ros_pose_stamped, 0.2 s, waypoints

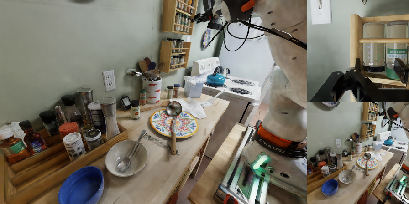R 663 -441 569, 95 -20 -23, 20 98 1, 58. Camera 88 565 407, 63 -63 -46, -69 -72 4
pose: {position: {x: 0.6631, y: -0.4414, z: 0.5691}, orientation: {x: 0.082, y: 0.781, z: -0.060, w: 0.617}}
gripper: {position: 0.0579}

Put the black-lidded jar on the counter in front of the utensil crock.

pose: {position: {x: 0.6973, y: -0.4506, z: 0.5583}, orientation: {x: 0.084, y: 0.766, z: -0.070, w: 0.633}}
gripper: {position: 0.0364}
